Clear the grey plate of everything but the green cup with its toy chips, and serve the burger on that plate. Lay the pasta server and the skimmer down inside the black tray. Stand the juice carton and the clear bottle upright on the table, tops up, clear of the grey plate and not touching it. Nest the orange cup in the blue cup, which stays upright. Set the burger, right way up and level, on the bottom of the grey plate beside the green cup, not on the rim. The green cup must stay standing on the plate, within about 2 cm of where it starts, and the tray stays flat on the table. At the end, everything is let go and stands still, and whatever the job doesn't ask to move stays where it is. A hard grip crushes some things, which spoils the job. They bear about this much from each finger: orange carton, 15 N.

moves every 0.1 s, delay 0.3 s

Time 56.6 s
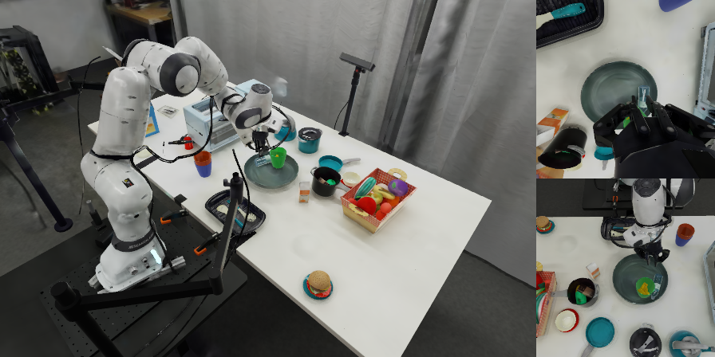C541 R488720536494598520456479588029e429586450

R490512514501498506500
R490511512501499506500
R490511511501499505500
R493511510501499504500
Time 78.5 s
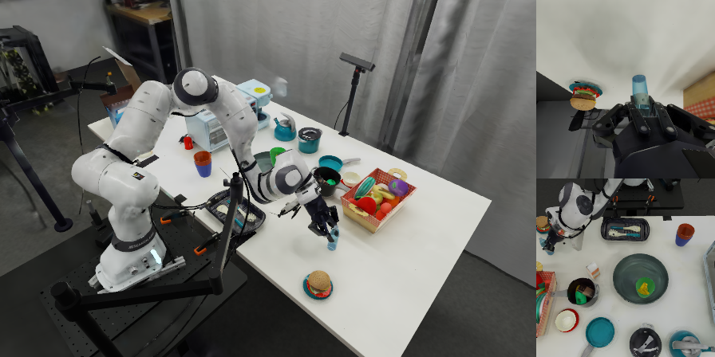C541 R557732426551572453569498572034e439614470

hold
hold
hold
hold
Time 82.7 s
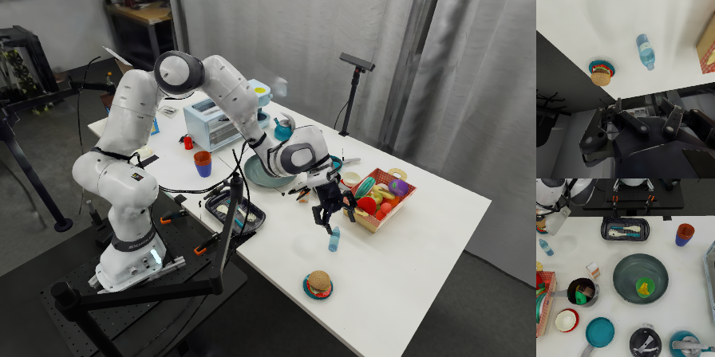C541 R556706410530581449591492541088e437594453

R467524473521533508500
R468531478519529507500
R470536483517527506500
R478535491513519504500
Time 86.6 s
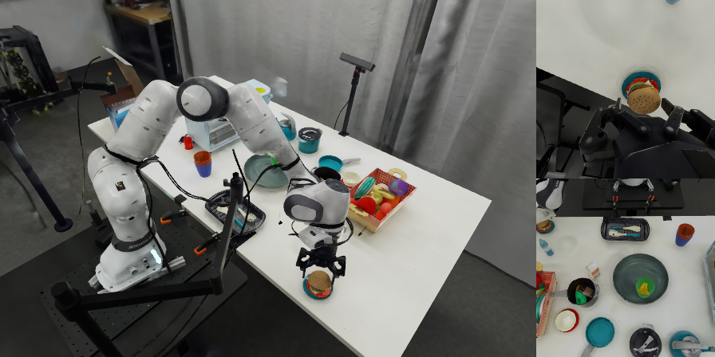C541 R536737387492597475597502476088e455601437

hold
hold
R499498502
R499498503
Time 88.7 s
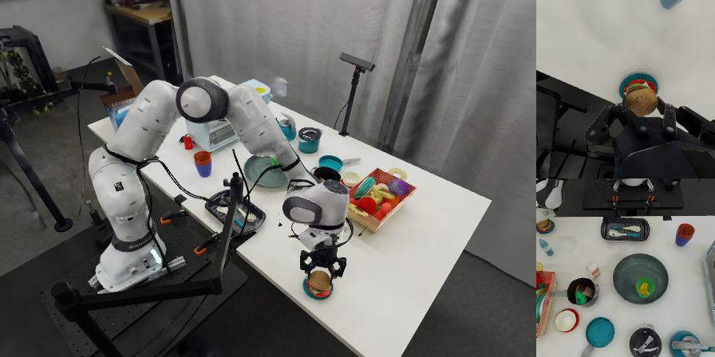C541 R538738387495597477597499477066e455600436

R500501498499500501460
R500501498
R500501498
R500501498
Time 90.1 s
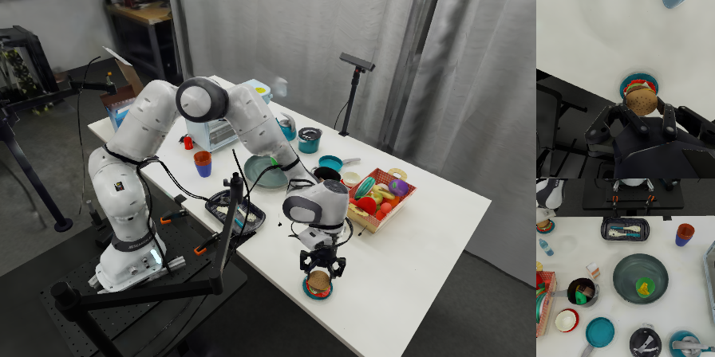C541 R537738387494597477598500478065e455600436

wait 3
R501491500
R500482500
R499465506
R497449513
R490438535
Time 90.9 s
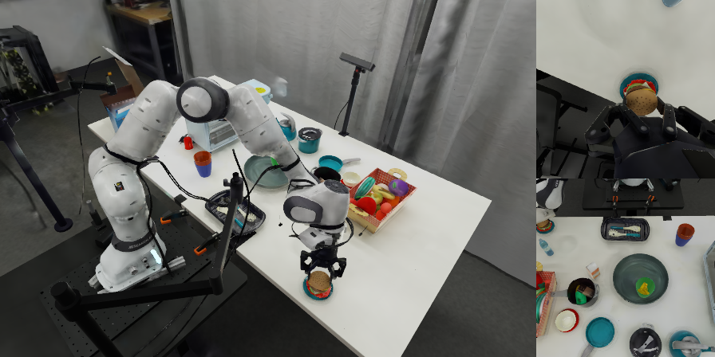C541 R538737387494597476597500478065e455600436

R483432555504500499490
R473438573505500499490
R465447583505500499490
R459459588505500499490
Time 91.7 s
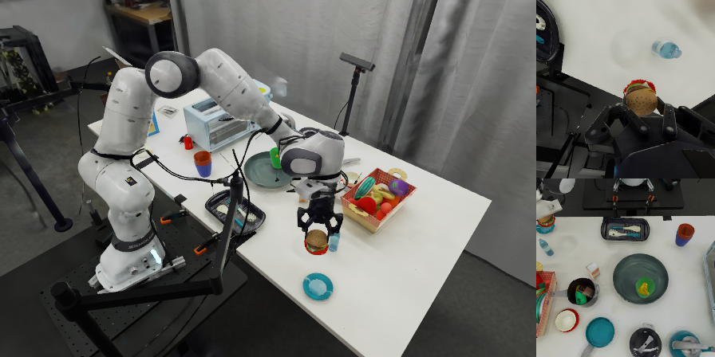C541 R534711412495596472597498478065e437586442

R460489585505500501490
R462493584505500501490
R463497585504500501490
R465500586504500501490
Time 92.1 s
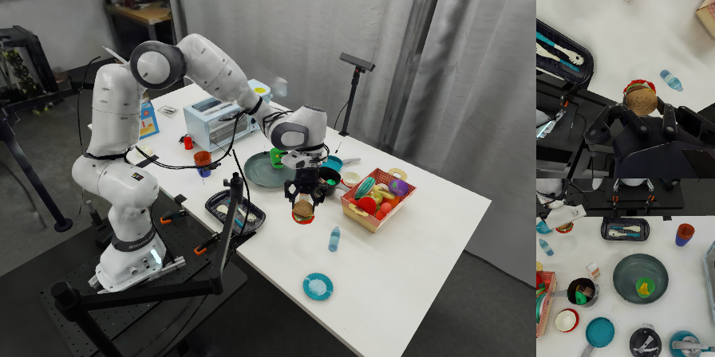C541 R525706439496596473597498478065e427581444

R467502588504500501490
R469507588504500501490
R471512589504501501490
R473519588503501502490
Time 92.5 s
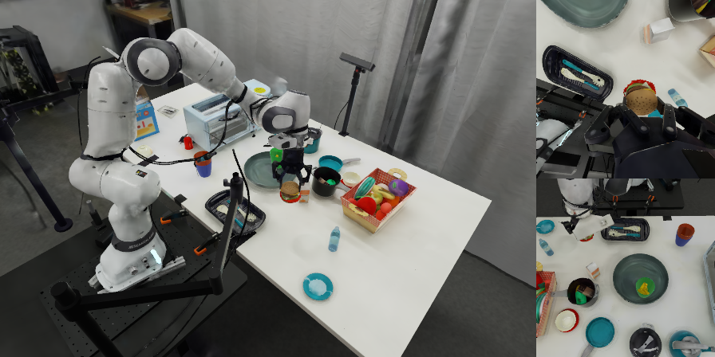C541 R515706464496596473598498478065e421581449

R474524587503501502490
R476529586502501502490
R477533586502501502490
R479537580502501502490
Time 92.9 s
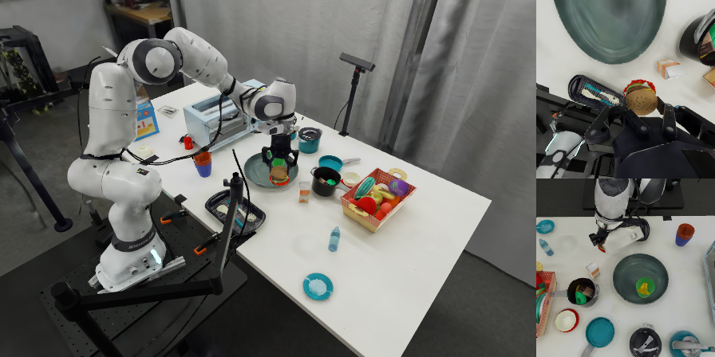C541 R506710489497597475598498478065e418585456

R481540574503501502490
R487540555503501502490
R492539538503501502490
R497531524503501502490
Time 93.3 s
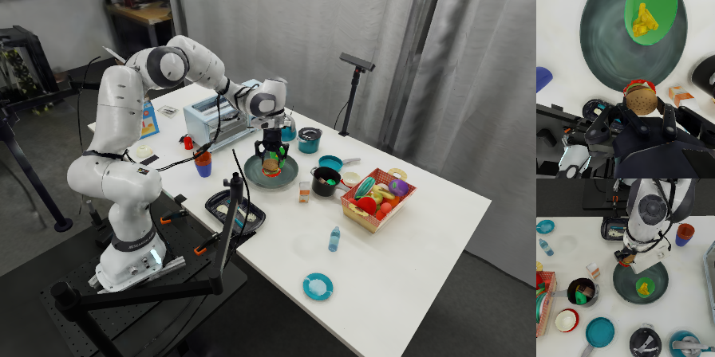C541 R499720513497597474598498478065e418595468

R500525516504501502490
R501517514505501502490
R501511514506501501490
R501505515507501501490
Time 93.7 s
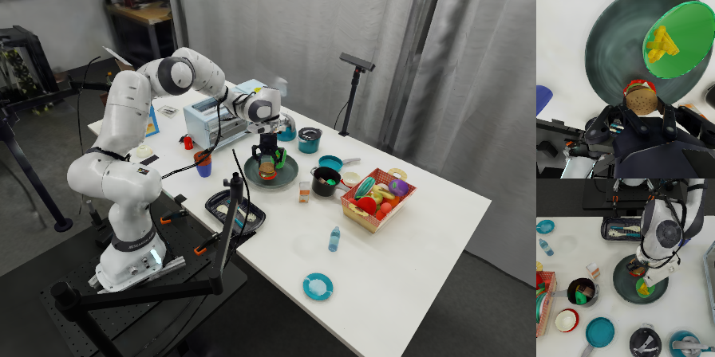C541 R496733521497596472598497479065e419605476

R500502515507501501490
R499502515507501501490
R499502514507501501490
R499502514507501501490
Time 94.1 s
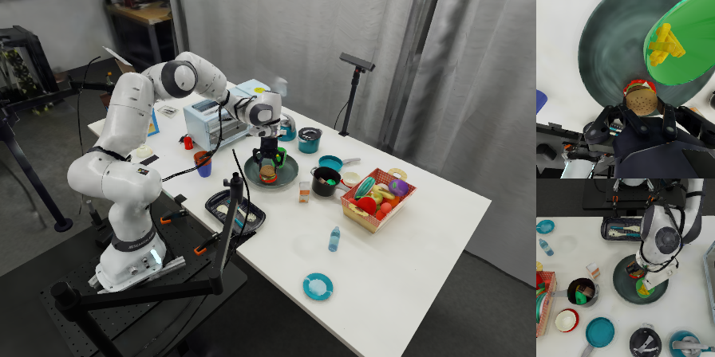C541 R496736521496596471598497478065e420608477

R499502514507501501490
R498502512506500501490
R497502508504499501490
R497502506503499501490
R496501505503499501490
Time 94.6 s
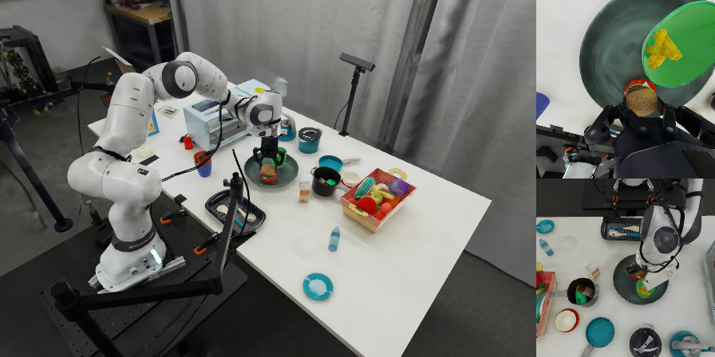C541 R497737523496596473597498477065e420608477

R496501503
R496501502
R496501501
R496501501
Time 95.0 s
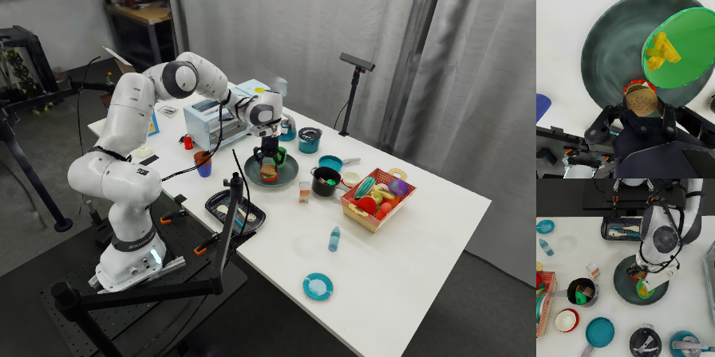C541 R497737524496597476597498477065e421608477

R496501500
R496501500
R496501499
R496501498
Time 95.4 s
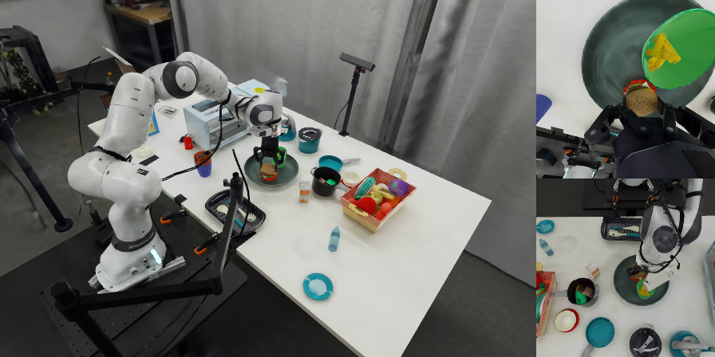C541 R497737525496597476597499477065e421608477

R497501498
R497501498
R497501498500500501524
R497501498500500501524
R497501498500500501524
R498499496499500500517
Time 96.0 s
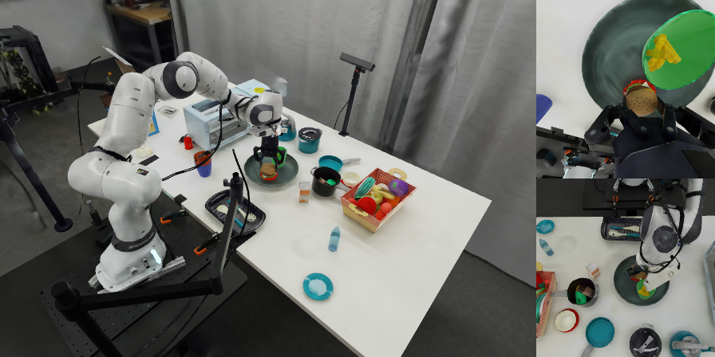C541 R497737525496597477597499478065e421608477

R502487498499500500508
R504475501
R505451505
R505429507
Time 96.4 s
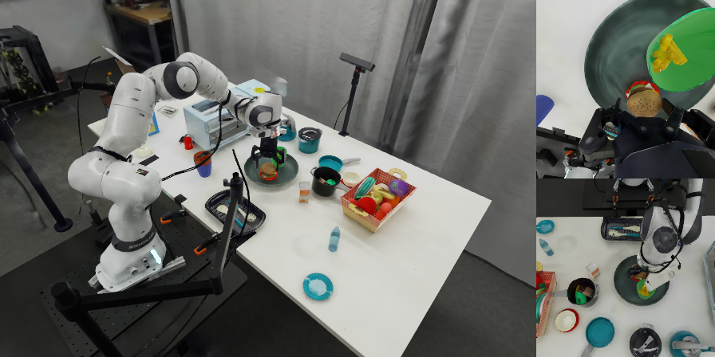C541 R495738526494597477597500477089e421608477

R503412505
R501404502497499500500
R499417497496500499500
R499434494495500499500
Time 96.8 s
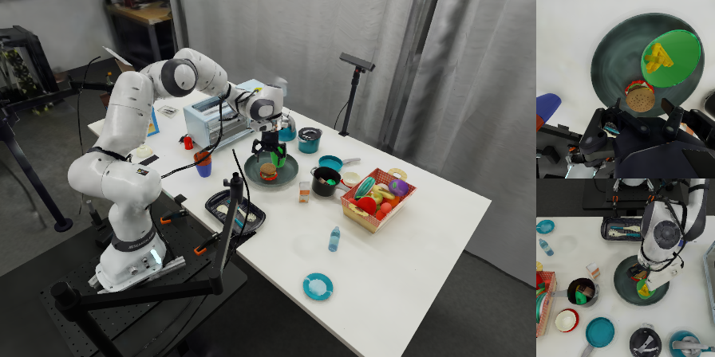C541 R497728529494598480597501477089e420605475

R499460491494501499500
R500479490494501499500
R501489489493502498500
R502492489493502498500
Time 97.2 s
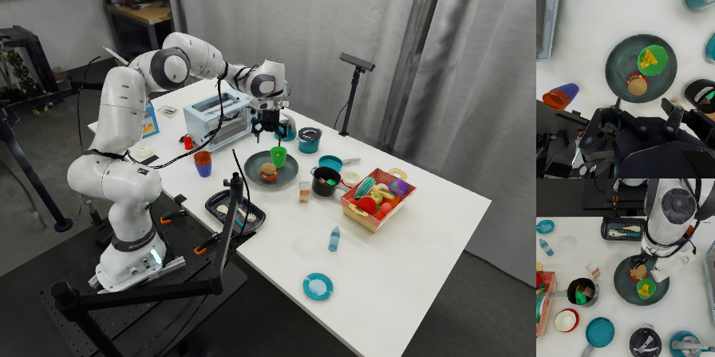C541 R497706532494598482598502479089e418596469

R502492490493502498500
R502492490494502498500
R502493493495501498500
R502494497497501498500
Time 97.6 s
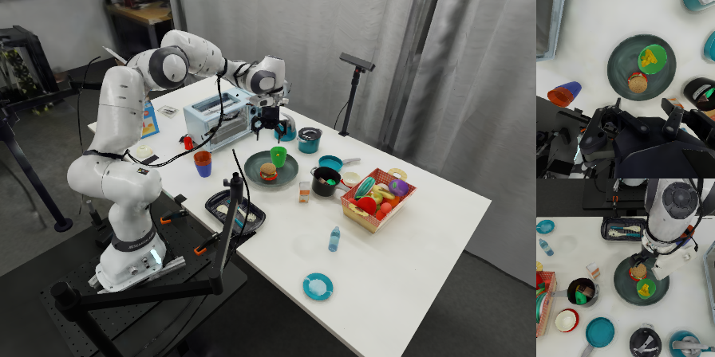C541 R496704531493598481598503479089e418595468

R502497499
hold
hold
hold
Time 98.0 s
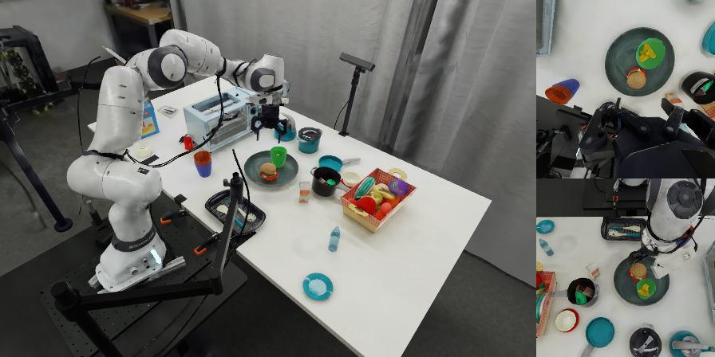C541 R496702529495597477597500477089e417595469

hold
hold
hold
hold
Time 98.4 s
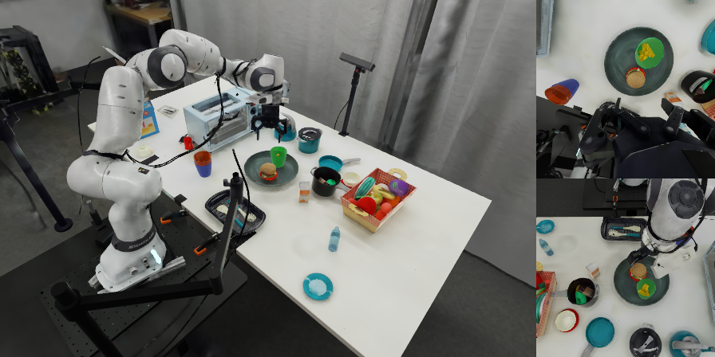C541 R497702529495597477597499477089e417595469

hold
hold
hold
hold
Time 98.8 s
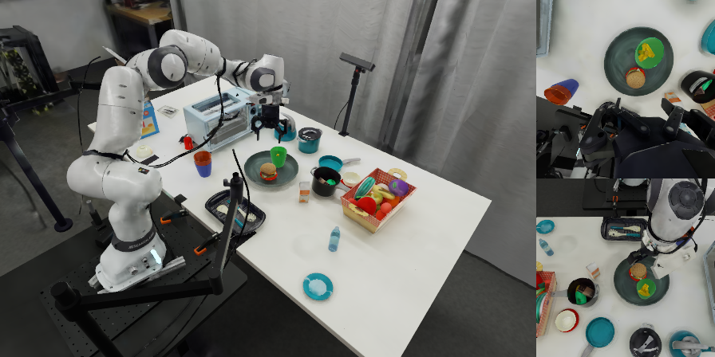C541 R497702529495597476597499477089e417595469

hold
hold
hold
hold
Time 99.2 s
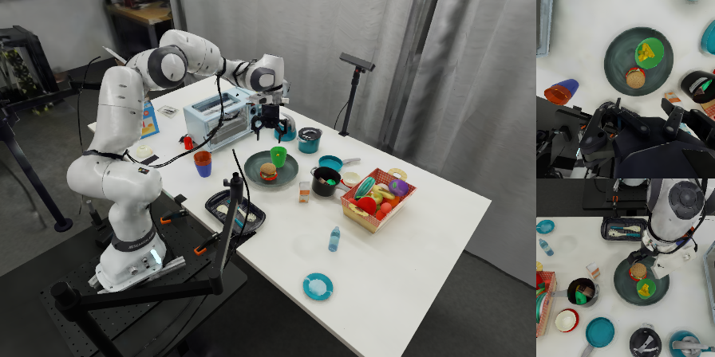C541 R497702529495597476597499477089e417595469

hold
hold
hold
hold
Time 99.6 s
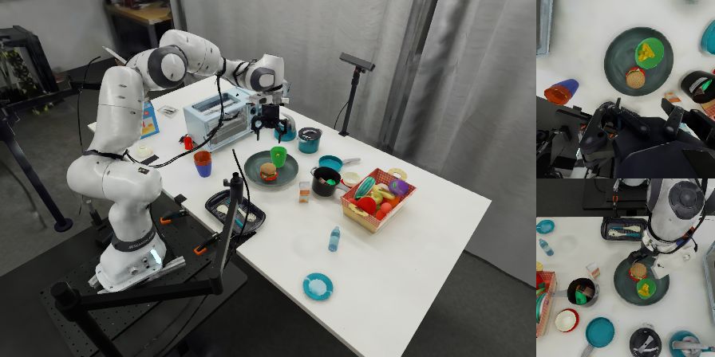C541 R497702529495597476597499477089e417595469

done
